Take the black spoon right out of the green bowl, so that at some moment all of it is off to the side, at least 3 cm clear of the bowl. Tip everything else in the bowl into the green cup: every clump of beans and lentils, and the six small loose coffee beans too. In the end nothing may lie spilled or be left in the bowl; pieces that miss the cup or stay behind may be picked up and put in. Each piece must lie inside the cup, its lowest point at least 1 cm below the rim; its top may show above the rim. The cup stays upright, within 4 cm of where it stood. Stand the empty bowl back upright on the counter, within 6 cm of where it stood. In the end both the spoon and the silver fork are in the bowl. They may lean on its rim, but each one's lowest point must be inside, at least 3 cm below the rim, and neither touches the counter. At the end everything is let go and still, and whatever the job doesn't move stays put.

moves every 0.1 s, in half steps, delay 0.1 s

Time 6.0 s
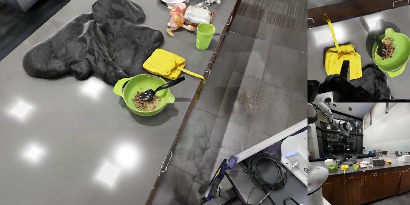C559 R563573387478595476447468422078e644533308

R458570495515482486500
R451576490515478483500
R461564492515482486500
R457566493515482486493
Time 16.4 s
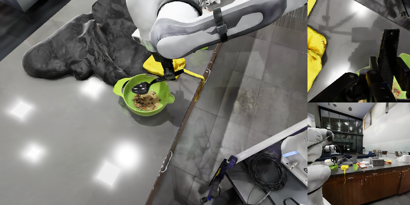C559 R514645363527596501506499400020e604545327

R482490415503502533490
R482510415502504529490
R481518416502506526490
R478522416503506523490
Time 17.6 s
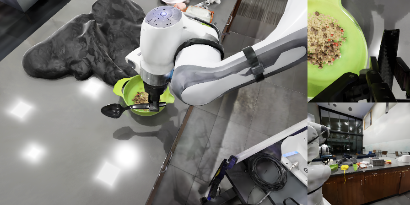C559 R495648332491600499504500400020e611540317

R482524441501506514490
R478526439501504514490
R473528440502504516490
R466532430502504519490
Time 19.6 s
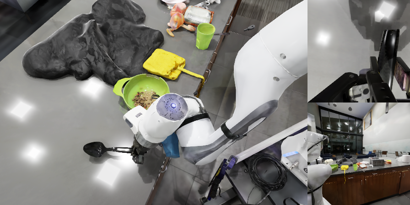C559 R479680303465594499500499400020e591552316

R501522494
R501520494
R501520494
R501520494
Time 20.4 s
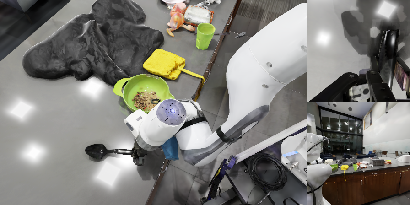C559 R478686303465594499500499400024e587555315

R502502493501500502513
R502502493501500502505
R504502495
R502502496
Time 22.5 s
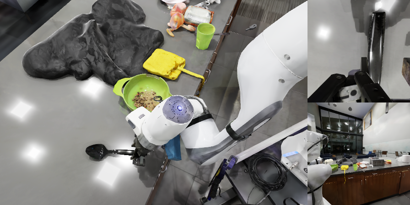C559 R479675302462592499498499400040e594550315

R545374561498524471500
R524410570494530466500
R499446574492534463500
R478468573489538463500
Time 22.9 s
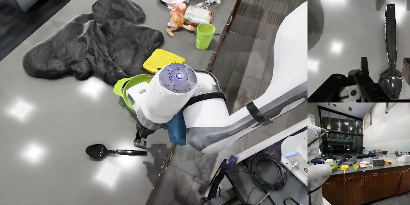C559 R484657311472596504485500401040e605542314

R464478571486542463500
R456484567483544462500
R449486565483544462500
R446484564483544462500
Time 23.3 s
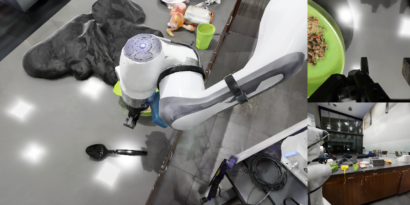C559 R481652325489599507464502407040e600546318

R445484560482542463500
R448484550481538466500
R455486533482530473500
R459488522482526476500
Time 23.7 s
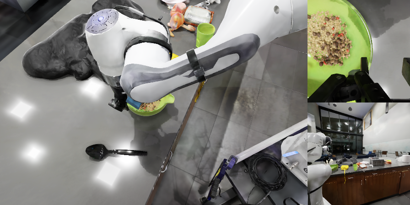C559 R476650337506600504446507416040e589555323

R466488511484522479500
R471486505485518481500
R474488500486516485500
R478488494486512488500
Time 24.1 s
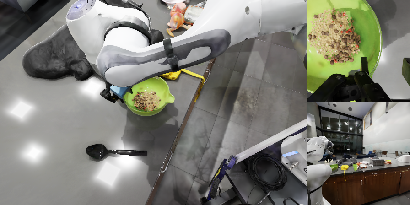C559 R472649343515599501437510423040e580565326

R482488493486510488500
R485488494486510488500
R485486494485510491500
R485488494485510491500
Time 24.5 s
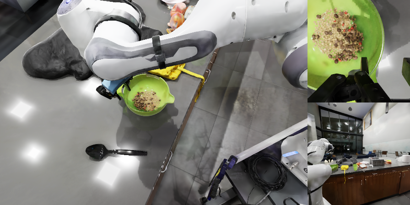C559 R471648346519598499433512427040e575572327

R490490490487506493500
R492490486486504495500
R494492479488502497500
R498490478488500497500
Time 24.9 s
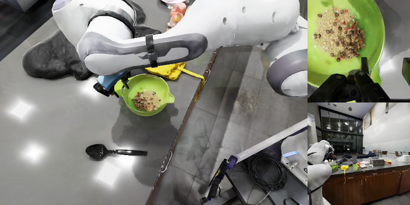C559 R469648347521598498431513429040e572578327

R503490478488500497500
R504490479488500497500
R503490485490498497500
R501492492494498499500
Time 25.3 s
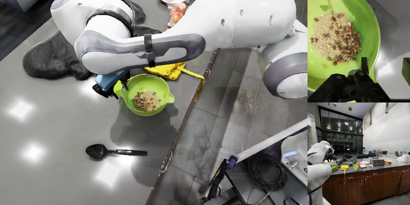C559 R469648345522597494430512429040e571580327

R500494497
hold
hold
hold
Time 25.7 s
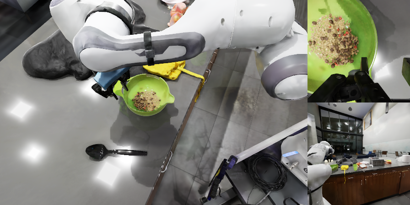C559 R469647345522597493430510429040e570581327

hold
hold
hold
hold
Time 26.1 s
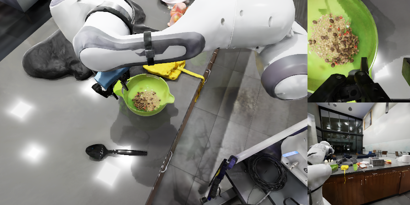C559 R469647345522597493431510428040e570581327

R506524498
R510546497
R515574493
R518584494
R521572494
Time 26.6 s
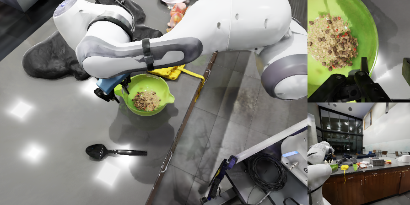C559 R469654344523597493432511428040e570581327

R525558496
R523542497
R522534496
R519528495
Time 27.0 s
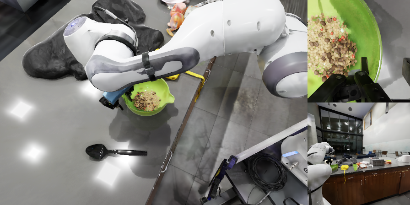C559 R471665344524597493432512428040e571580328

R516520495
R514516495
R512512493
R511512494
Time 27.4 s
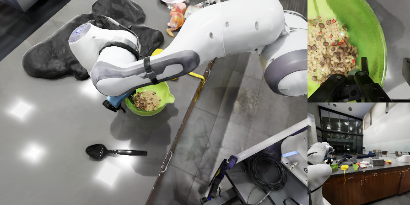C559 R472669344524597493432512427040e571579328

R511512494
R511512494
R509508495
R508502494
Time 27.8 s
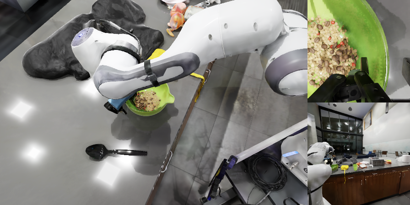C559 R473672343524597493432512427040e572579328

R506498495
R506494495498504504500
R505494496498504504500
R505494496
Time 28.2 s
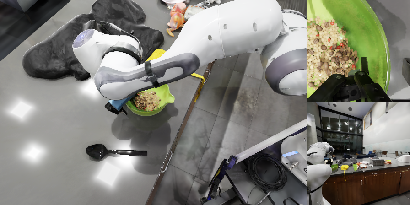C559 R473673343524597493432511427040e572578328

R506496495
R509500493
R508504491
R504506492
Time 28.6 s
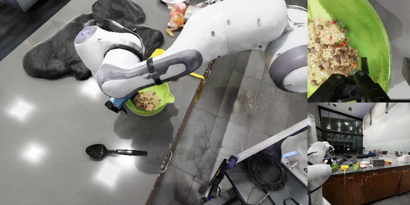C559 R474671344522597493431510428040e573576328

R501504494
hold
hold
R497500502
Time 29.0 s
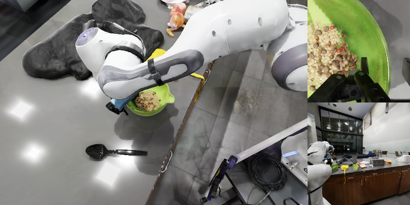C559 R475672342522597492431510428040e574575328

R497500502
R497500502
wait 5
R497500502501500502460
R497500502501500502460
R498502501502500499462
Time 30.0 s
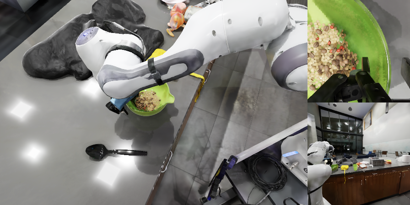C559 R474672343522597492431510429034e574575329

R500502500502500499471
R500502500502500499480
R500502500502500499489
R502504499502500499494
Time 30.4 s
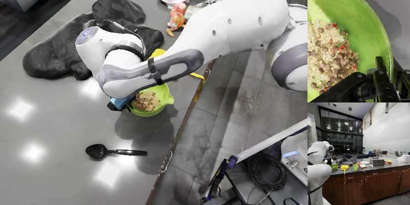C559 R474671343521597492430509429007e574575329

R502504499502498499494
R502504499502498499494
R502504499
R503504500
hold
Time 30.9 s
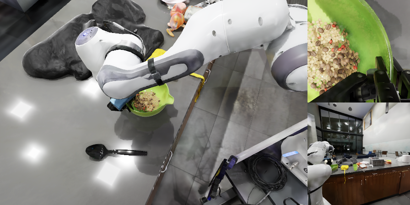C559 R474671343522597492431510429007e574575328

hold
R501474502
R501444502
R502406503
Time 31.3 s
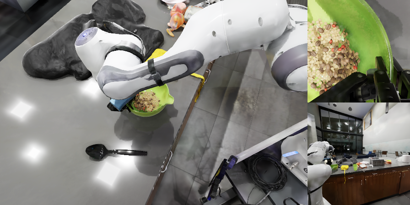C559 R474671342522597493431510428007e574575328

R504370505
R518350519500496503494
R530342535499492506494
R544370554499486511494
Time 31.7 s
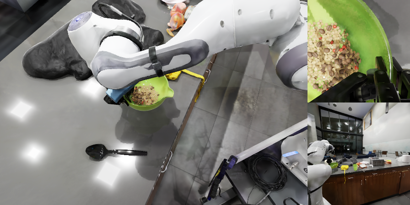C559 R473658344521598493431510429006e575572328

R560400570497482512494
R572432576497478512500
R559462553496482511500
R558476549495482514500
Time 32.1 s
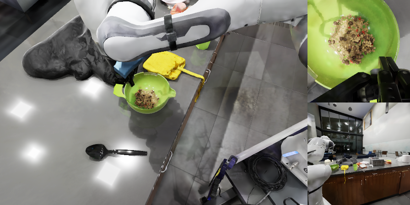C559 R478643354517599496435508424000e582564329

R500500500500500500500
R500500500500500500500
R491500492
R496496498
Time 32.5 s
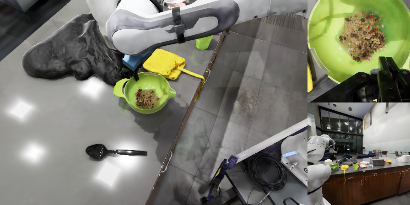C559 R481643358515599496437507423000e586560330

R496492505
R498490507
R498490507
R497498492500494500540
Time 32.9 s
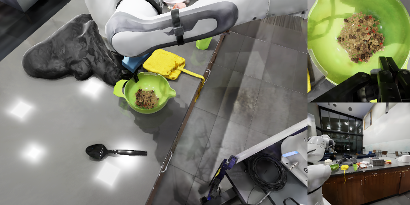C559 R481644357515599496437507422000e585560330

R496508478500484497540
R496522455499472493540
R494534436498460491533
R495544425497454490525
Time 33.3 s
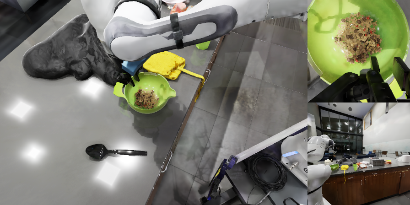C559 R480645354517599498442508419024e584561329

R496546422499450488516
R505562441498456491508
R511570459498466491500
R514566476498476494500
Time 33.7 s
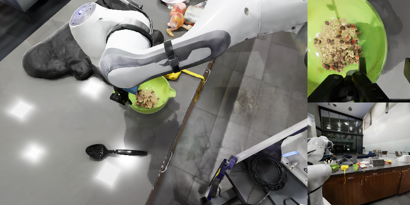C559 R479653343522598502460510409044e581564326

R514564492497484500500
R512556499497488502500
R512548503498490504500
R514540505498492504500
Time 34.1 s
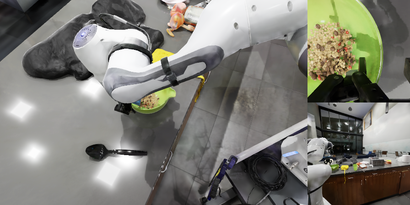C559 R481662340525597502466511407044e579566326

R512530506498494504500
R512524506498494504500
R509522505498494504500
R509522505498494504500
